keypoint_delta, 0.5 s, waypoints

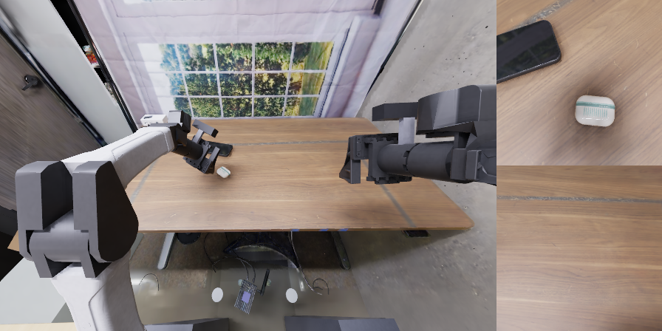R 274 307 256, -4 67 74, 100 0 6, 74. L -177 454 421, 32 81 49, 81 4 -59, 73. Camera 547, -1 72 69, 100 1 0

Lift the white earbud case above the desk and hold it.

L508522514507500474519509488
